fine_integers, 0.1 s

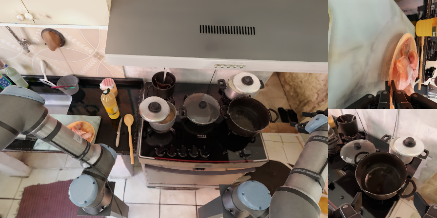R 299 -565 352, 61 42 -68, 58 -82 1, 88. L 318 631 37, 14 -81 -57, 10 -56 82, 6. Camera -138 37 1062, 55 -1 -83, 2 -100 2
29877,-56488,35246,-25509,-8190,-11268,8760,31848,63096,3679,21729,1895,977,580

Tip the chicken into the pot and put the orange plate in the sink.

29280,-57693,34750,-25213,-8802,-10940,8760,31731,63091,4561,21472,1860,1014,0
